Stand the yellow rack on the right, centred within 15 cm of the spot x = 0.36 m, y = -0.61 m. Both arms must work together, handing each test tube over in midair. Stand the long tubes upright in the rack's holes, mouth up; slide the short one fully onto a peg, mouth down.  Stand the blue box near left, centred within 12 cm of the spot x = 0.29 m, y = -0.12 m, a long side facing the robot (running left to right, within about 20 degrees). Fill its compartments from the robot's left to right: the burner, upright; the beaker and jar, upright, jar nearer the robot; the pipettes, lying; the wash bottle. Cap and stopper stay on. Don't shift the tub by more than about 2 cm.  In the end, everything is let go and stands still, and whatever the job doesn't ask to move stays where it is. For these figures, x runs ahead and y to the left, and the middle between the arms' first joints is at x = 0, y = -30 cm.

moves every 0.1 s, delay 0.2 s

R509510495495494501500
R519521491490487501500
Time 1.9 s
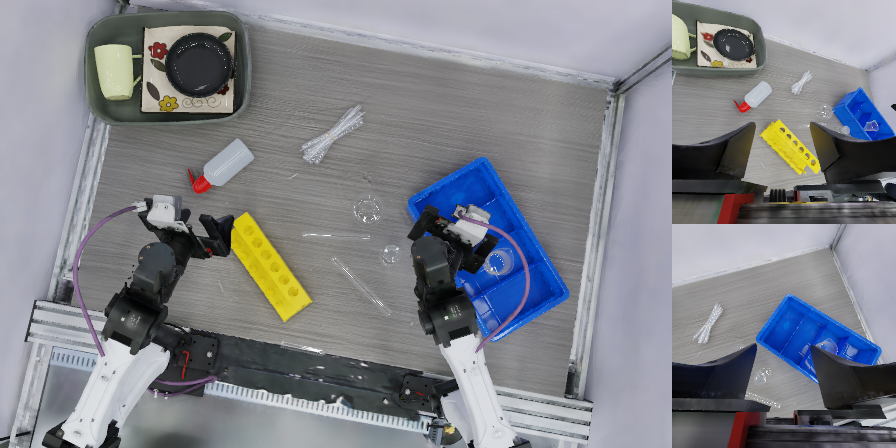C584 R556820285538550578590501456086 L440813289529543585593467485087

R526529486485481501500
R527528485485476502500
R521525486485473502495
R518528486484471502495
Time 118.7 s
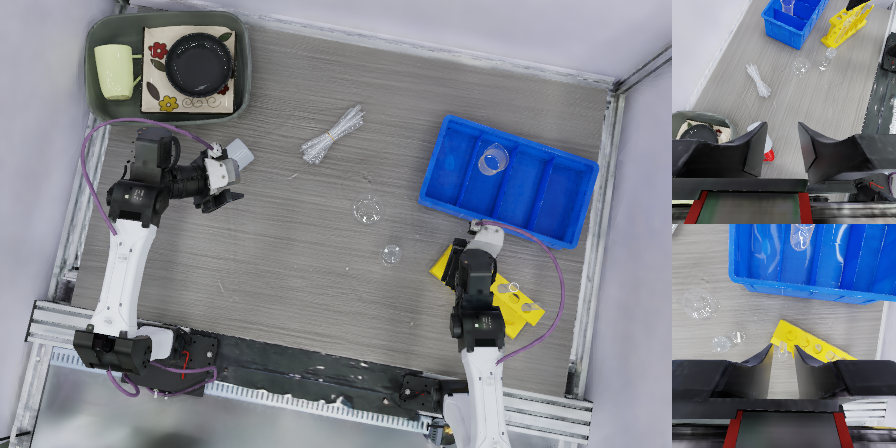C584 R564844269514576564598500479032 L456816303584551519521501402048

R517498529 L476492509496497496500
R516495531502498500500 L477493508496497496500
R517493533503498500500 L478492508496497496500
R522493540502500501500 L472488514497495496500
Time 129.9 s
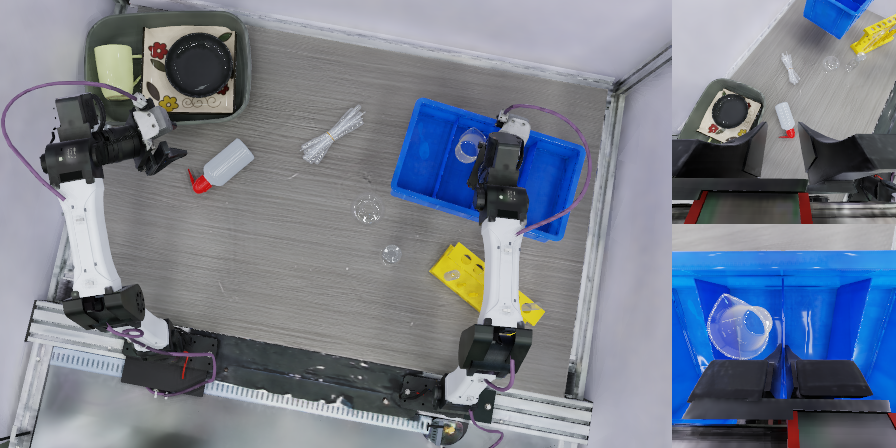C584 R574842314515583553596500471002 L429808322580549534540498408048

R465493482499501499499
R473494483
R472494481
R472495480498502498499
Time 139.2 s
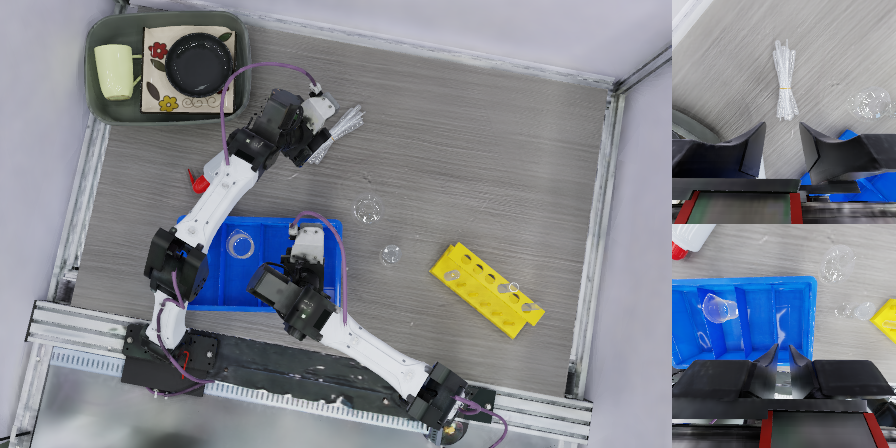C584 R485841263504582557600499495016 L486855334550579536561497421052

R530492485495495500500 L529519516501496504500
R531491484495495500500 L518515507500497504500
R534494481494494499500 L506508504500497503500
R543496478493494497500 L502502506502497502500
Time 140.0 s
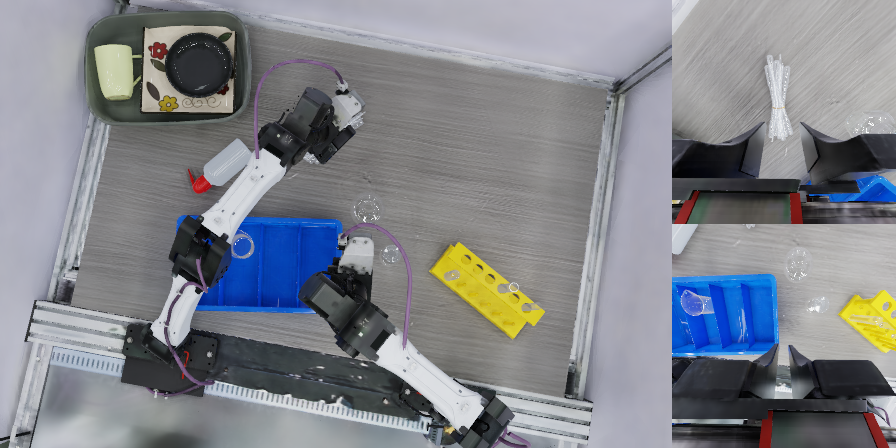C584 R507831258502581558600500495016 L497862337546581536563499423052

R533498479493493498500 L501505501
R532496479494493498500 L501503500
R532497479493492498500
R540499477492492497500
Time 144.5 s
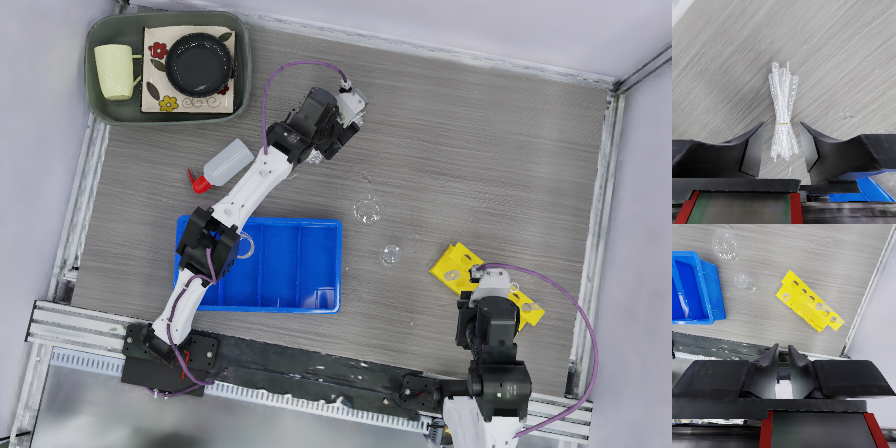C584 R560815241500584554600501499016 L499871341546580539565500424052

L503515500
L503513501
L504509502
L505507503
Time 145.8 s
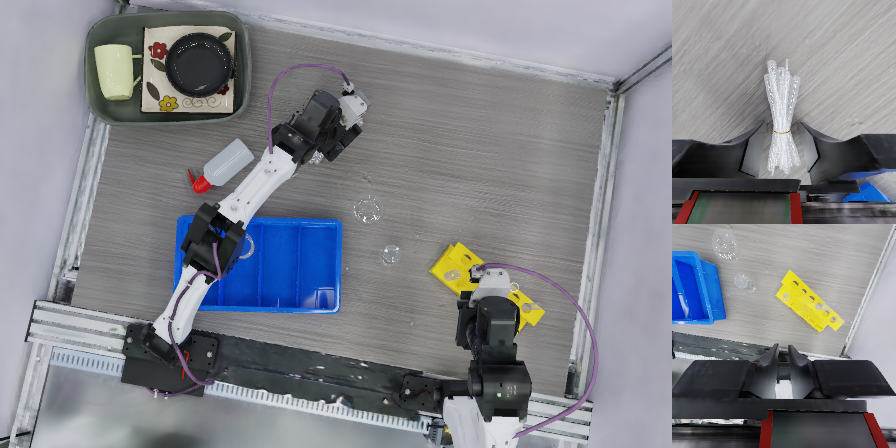C584 R560815241500584554600501499016 L501877341545581538564500424052

hold
L499498502
L499498502
L499498501
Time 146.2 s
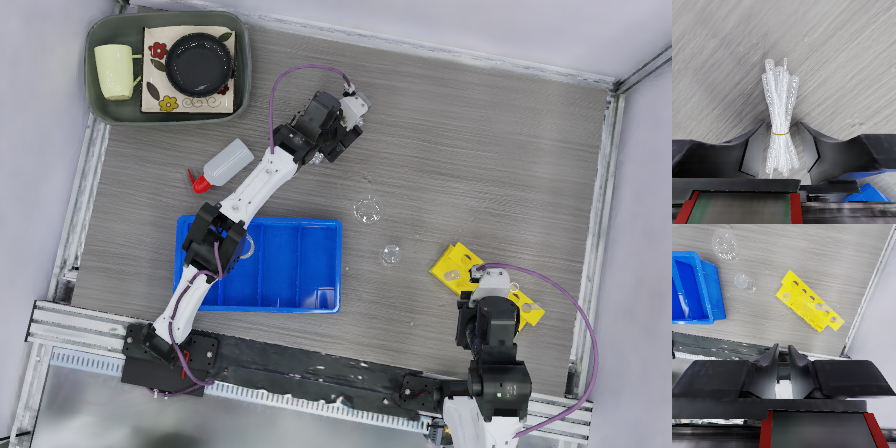C584 R560815241500584554600501499016 L501878341545581538565500424052

L499498501
L499498501
L499498501
L500498501
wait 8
L500499501500500500460
L500499500500500500460
L500499500500500500460
L499500500499500500477
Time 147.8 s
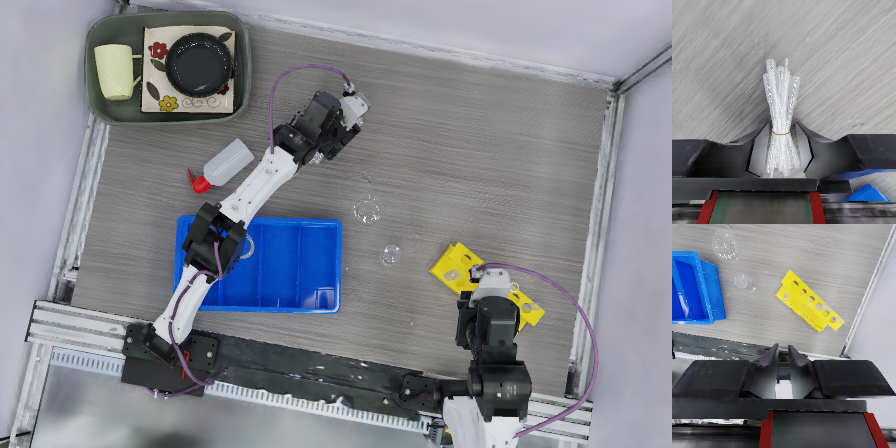C584 R560815241500584554600501499016 L501878341545581538565500424033

L500500499499500500477
L499501499499500500477
L498488498499499501490
L496476498498497501490
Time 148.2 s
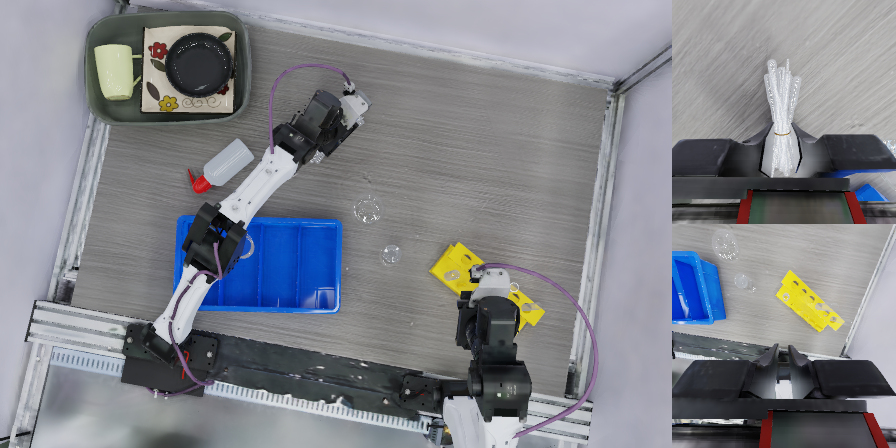C584 R560815241500584554600501499016 L501877342545580539565500424023

L492461488499492501490
L488451479500488500490
L479448459499483501490
L475439447499481500490
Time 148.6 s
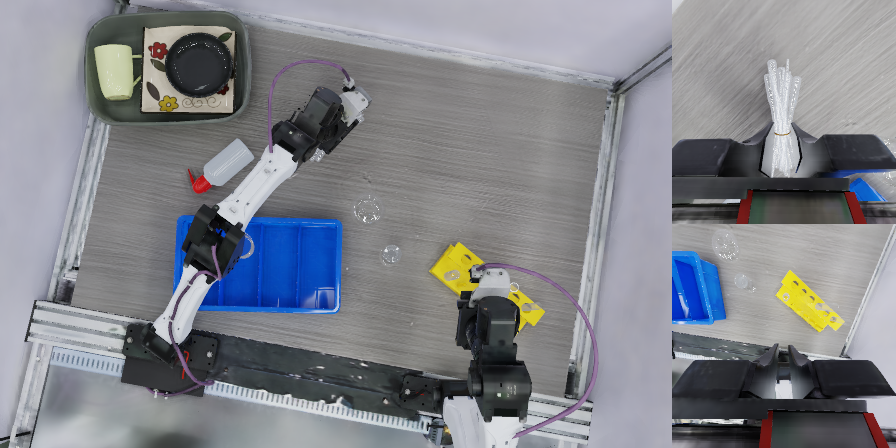C584 R560815241500584554600501499016 L500873342543581539568500426023

L474434443501478499490
L473437444502476499490
L472453449501477500490
L472469453500479501490
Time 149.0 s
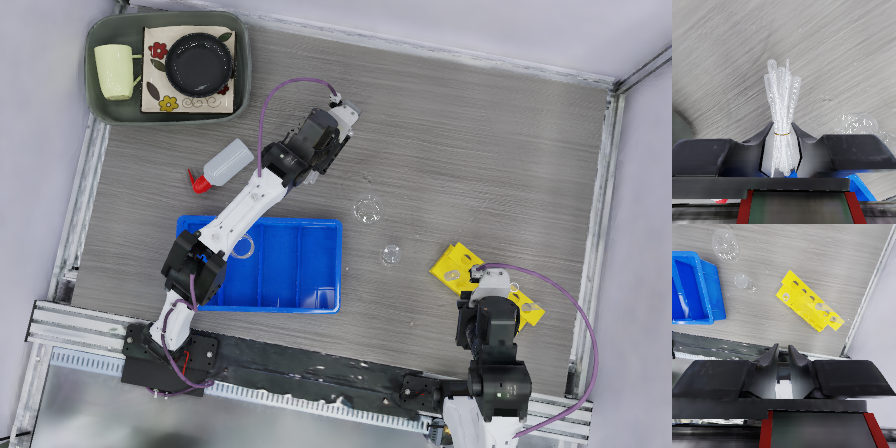C584 R560815241500584554600501499016 L495857327536582544578499438023

L472479456499480502490
L476490469499485502490
L476491468499484502490
L474491465500483501490
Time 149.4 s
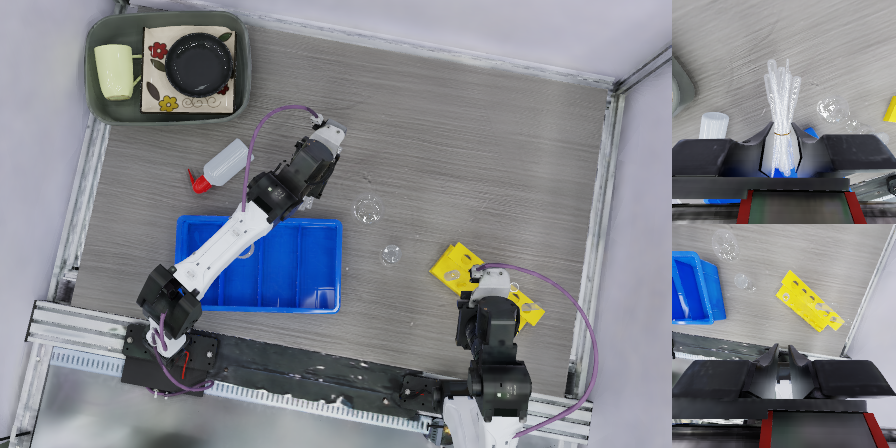C584 R560815241500584554600501499016 L491846315530581551587499451023

L470490457500480502490
L475490465501484501490
L475492466501483501490
L472500466501482501490
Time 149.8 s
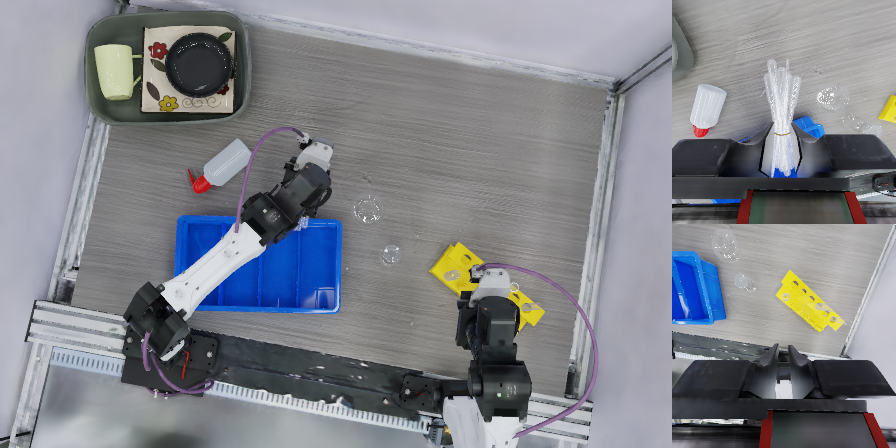C584 R560815241500584554600501499016 L485843303522582554593499464023

L467507458500480503490
L472505466500484503490
L474505467501486502490
L473508467501486502490
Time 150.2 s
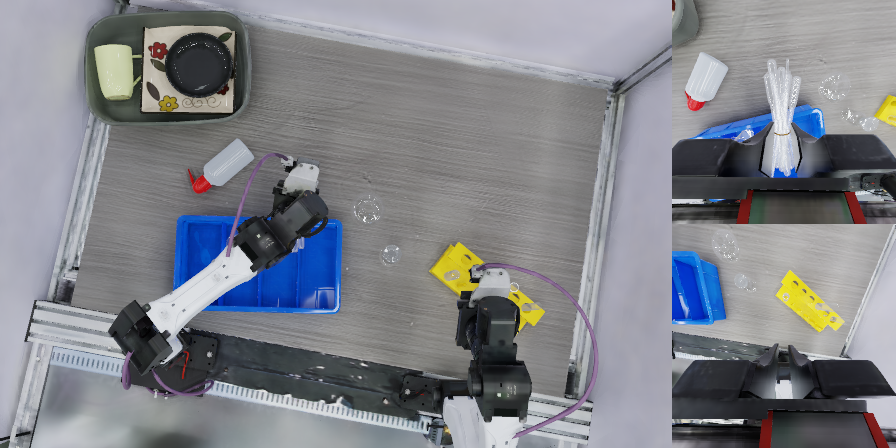C584 R560815241500584554600501499016 L481842292515581556597498477023

L470514461500486504490
L474511466500489504490
L476509472501490503490
L476509478502491503490
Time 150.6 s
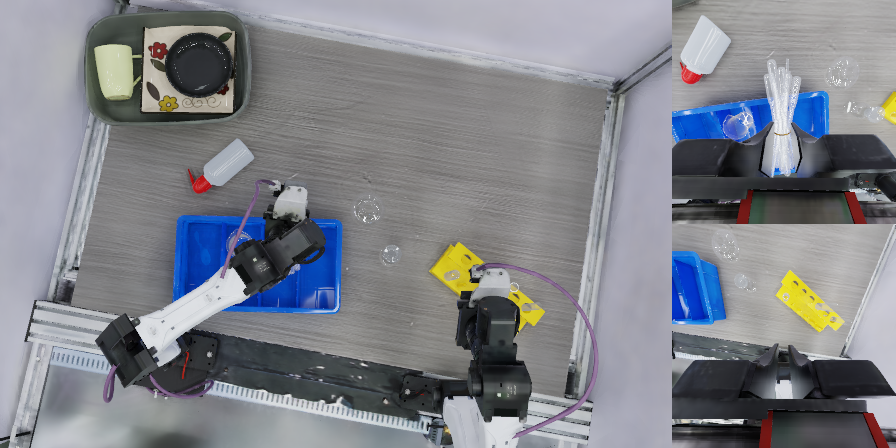C584 R560815241500584554600501499016 L477844282510582557599497487023

L477509479502492504490
L479508481502494504490
L481507485502494504490
L480507488502495505490
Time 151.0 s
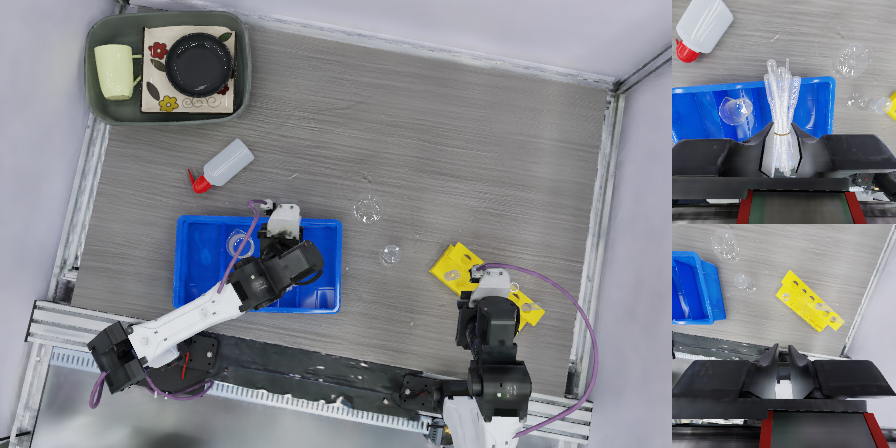C584 R560815241500584554600501499016 L475845274507582557600496492023

L480507490502495505490
L480507490502496505490
L480507490502496505490
L480506491502496505490
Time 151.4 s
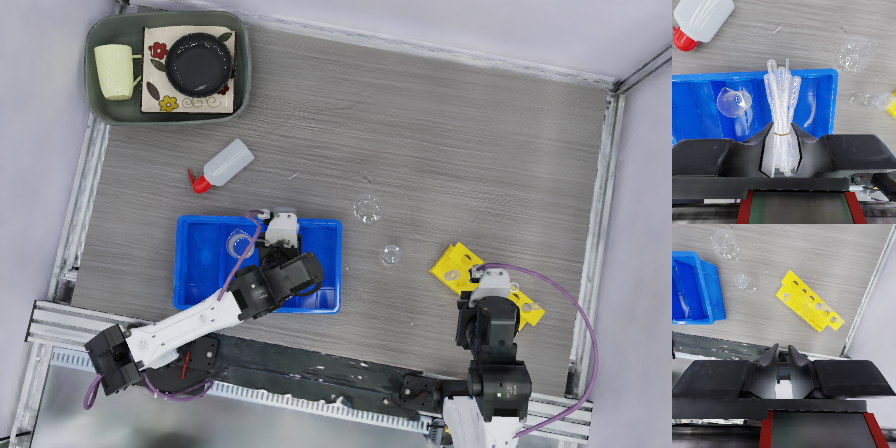C584 R560815241500584554600501499016 L474846271506582557600496495023

L482505494502497505490
L482505496502497506490
L482505498502498506490
L483505498502498506490
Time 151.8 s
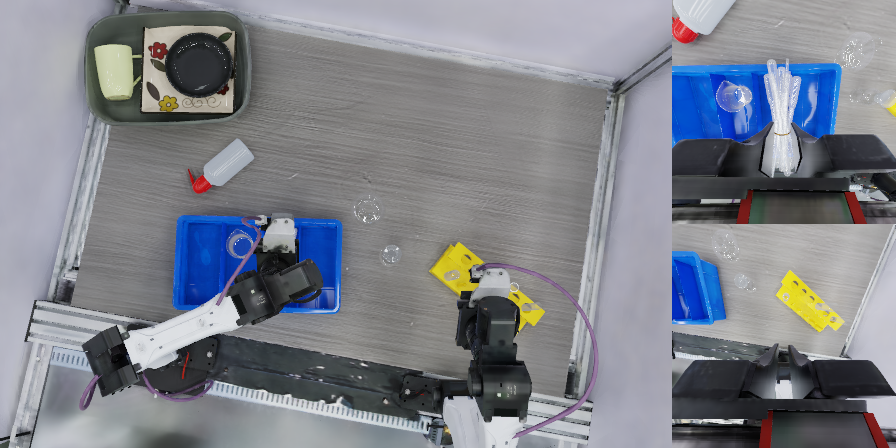C584 R560815241500584554600501499016 L473846269505582557600496497023

L483505499502499506490
L483505499502499506490
L485504499501499505490
L491501500501499503490
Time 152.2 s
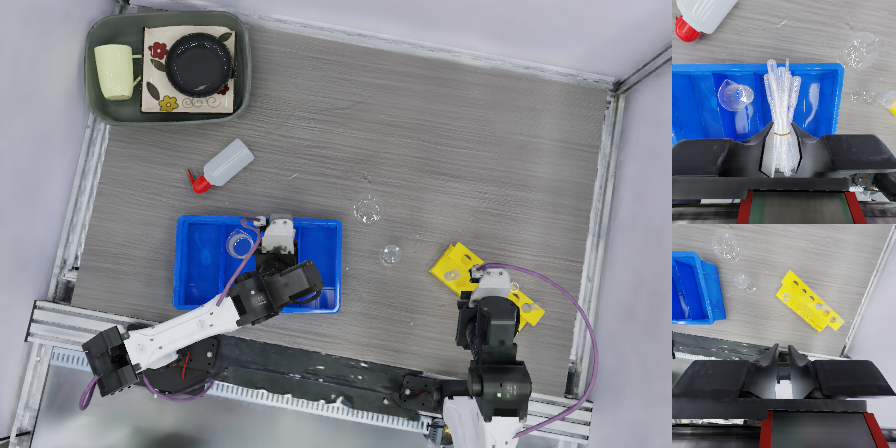C584 R560815241500584554600501499016 L472847268504582558600497498023

L496500500
hold
hold
hold
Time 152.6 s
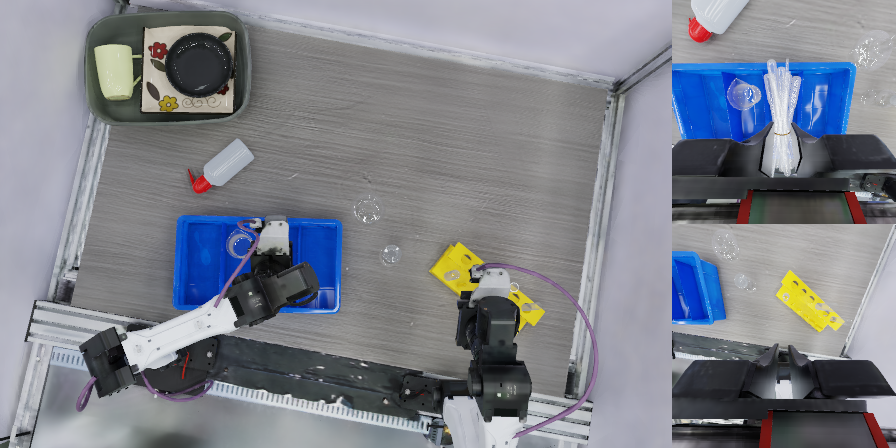C584 R560815241500584554600501499016 L469847268500581559600501499023

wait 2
L505505502500501498490
L508510504501501497490
L509516505501501497490
L510519506501501496490
L510522506501501496490
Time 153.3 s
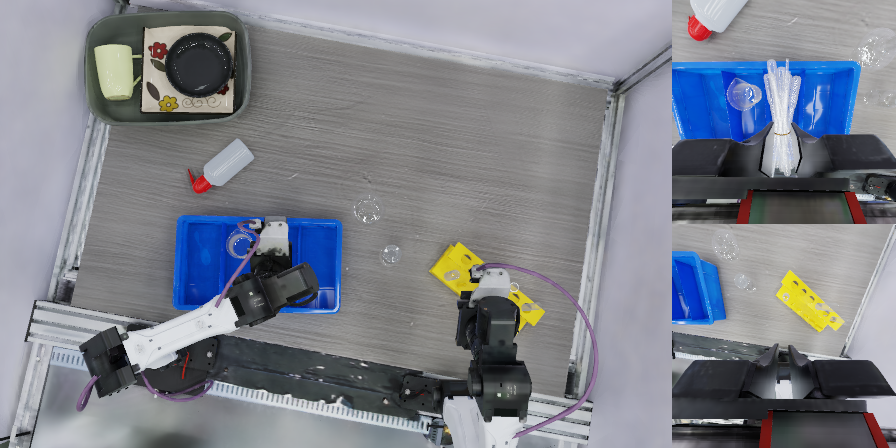C584 R560815241500584554600501499016 L468849268500581559600501499023

L510525505501501497490
L510526504501502497490
L510527505
L509529505
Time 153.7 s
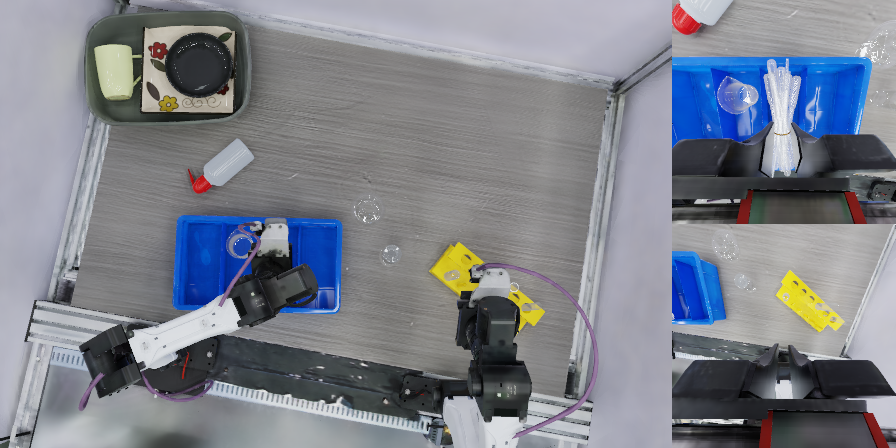C584 R560815241500584554600501499016 L468856268501580559600500499023

L509528505
L510521504
L509518504500501499490
L507516503
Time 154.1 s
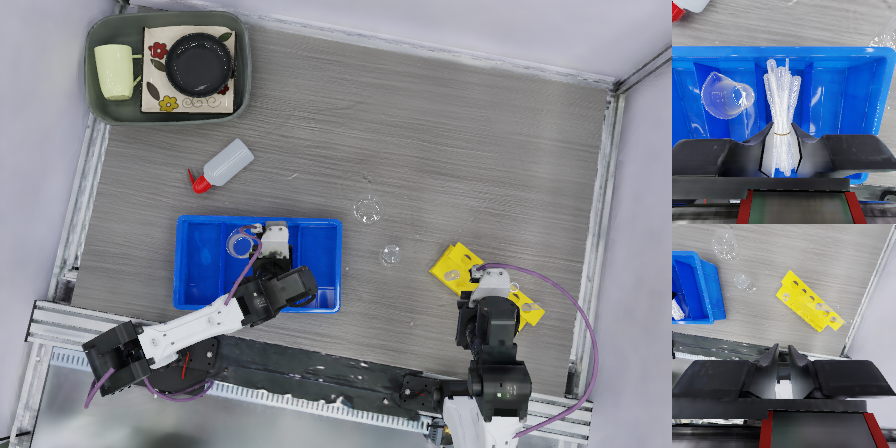C584 R560815241500584554600501499016 L468864268501580559600499499023

L504517502499501501490
L502517501
L504512502
L503512502
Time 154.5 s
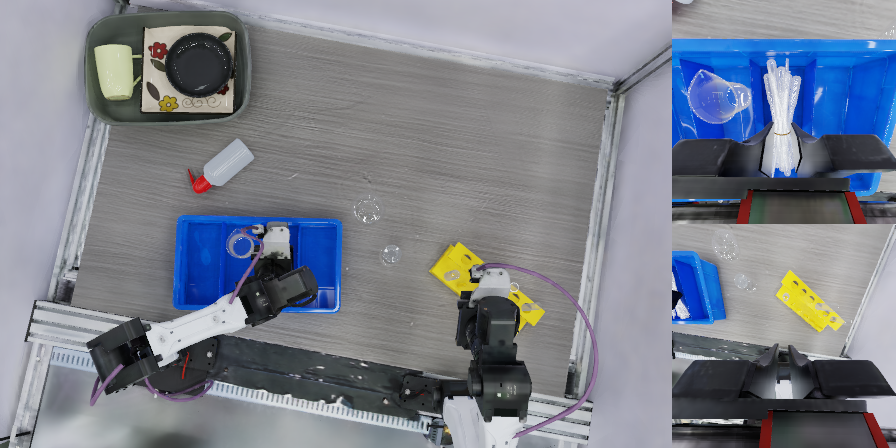C584 R560815241500584554600501499016 L468868268501580559600499499023

L502512502
L501514501499501501490
L501514501
L503511501
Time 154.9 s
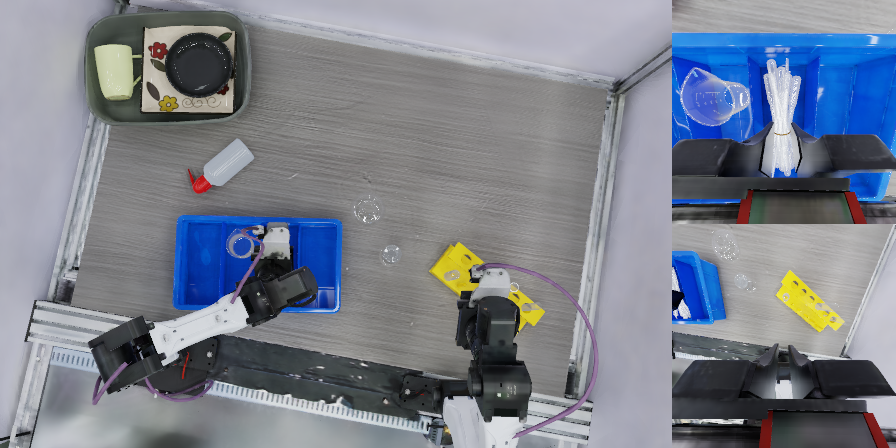C584 R560815241500584554600501499016 L468870268501580559600499499023

L503508502
L504506502
L503506502
L503506501
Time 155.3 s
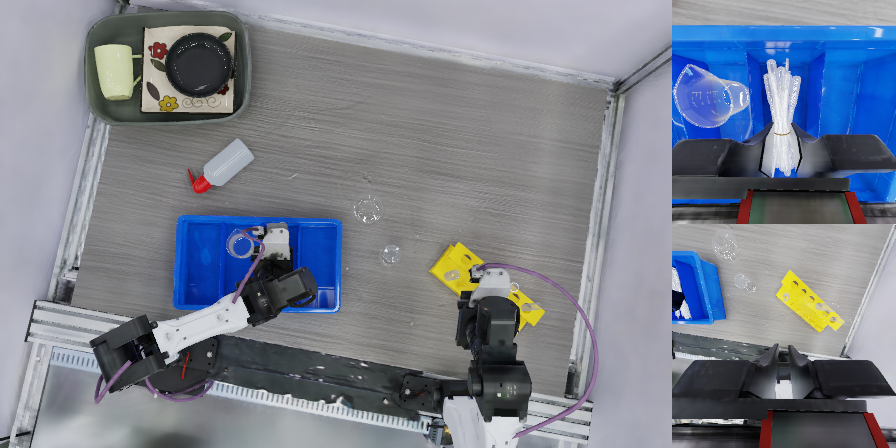C584 R560815241500584554600501499016 L468871268501581559600500499023

L503506501
L502506501
L502503501
hold
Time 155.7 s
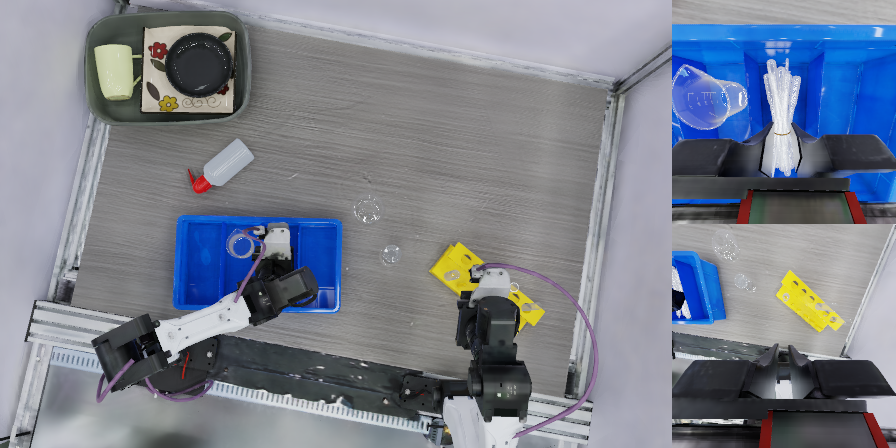C584 R560815241500584554600501499016 L468872268501581559600500499023

hold
hold
hold
L500500499499500500514
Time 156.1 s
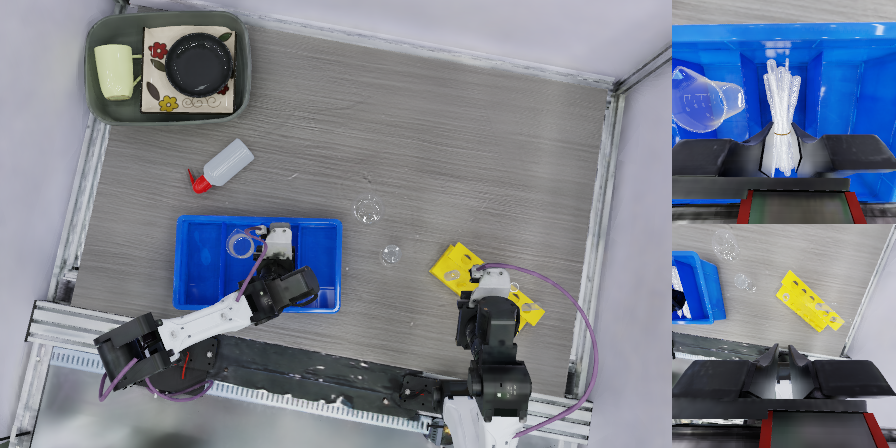C584 R560815241500584554600501499016 L469873268501580559600500498023

L500500499499500500509
L500500500499500500508
hold
hold
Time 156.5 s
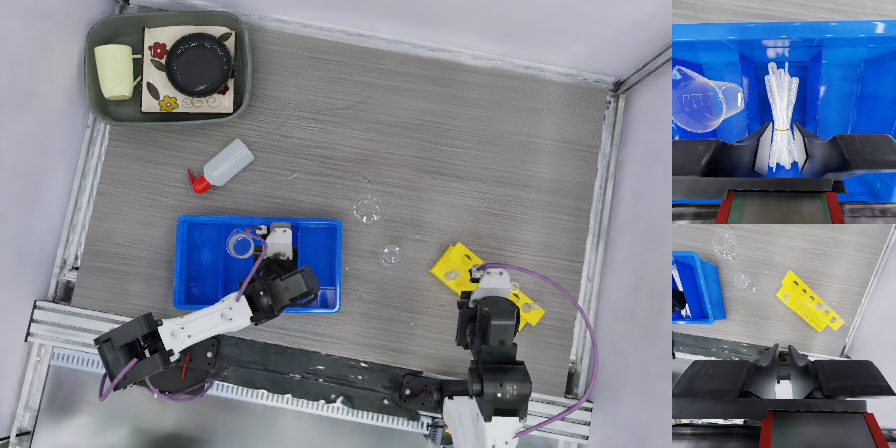C584 R560815241500584554600501499016 L469873268502581559600500497033

hold
hold
L496491498499500502500
L493483497499500504500
L493470497499500504500
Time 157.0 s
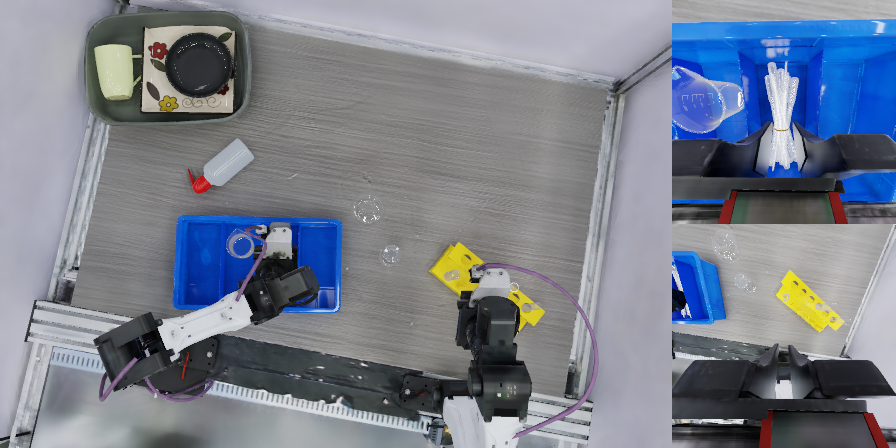C584 R560815241500584554600501499016 L469873268501581558600500497032

L496457498
L499444500
L501436501502500498500
L513438507503502497500
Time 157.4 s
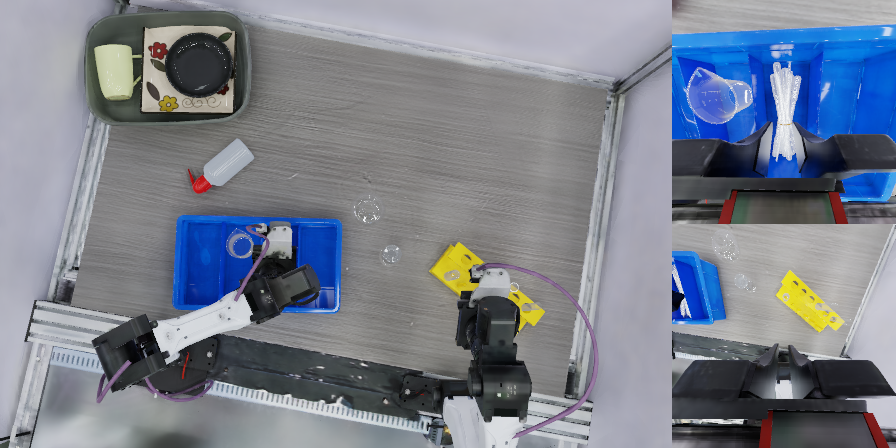C584 R560815241500584554600501499016 L467869267498582557600505497032

L522444512503503497500
L530462517503504499508
L534480520502504502508
L535495520501504504506
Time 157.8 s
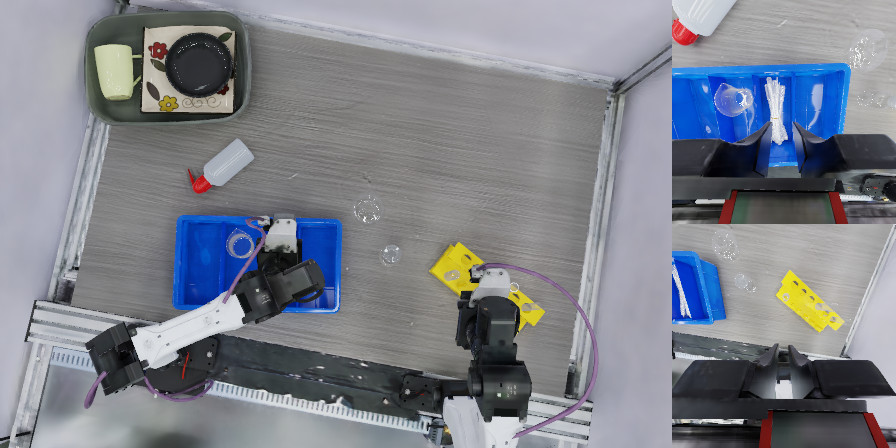C584 R560815241500584554600501499016 L474849271504580559600498496033

L524498514501503503500
L527494516502503501506
L531490518503503499506
L541488524503504498500
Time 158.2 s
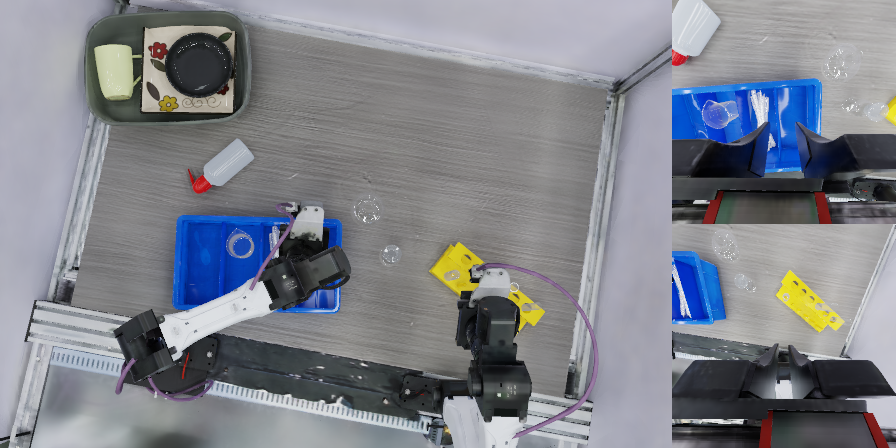C584 R560815241500584554600501499016 L484848276503581559600502492040

L531492518502503499500
L530493518502503499506
L532491518503503498506
L539489521503503497500
